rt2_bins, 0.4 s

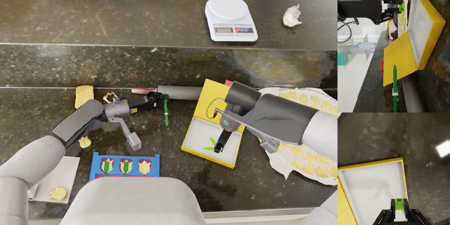R 389 -245 67, -1 2 -100, -84 54 2, 14. L 573 -86 86, 31 -95 0, 0 0 -100, 2. Camera -7 11 846, 56 -11 -82, -6 -99 9

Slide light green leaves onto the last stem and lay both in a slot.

0 131 161 134 128 127 69 255 128 128 128 128 128 128 255
